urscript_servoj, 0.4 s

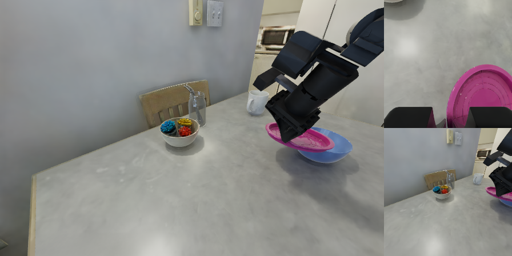R joints 13 125 111 -53 18 10, 475 62 137, 44 -22 -87, -6 -98 21, 8. Camera 384 461 374, 66 -54 -52, -65 -76 -2
servoj([0.2233, 2.1739, 1.9404, -0.9268, 0.3130, 0.1695])
rq_move(226)

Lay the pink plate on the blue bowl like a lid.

servoj([0.1838, 2.0919, 1.8054, -0.8773, 0.3372, 0.1901])
rq_move(255)
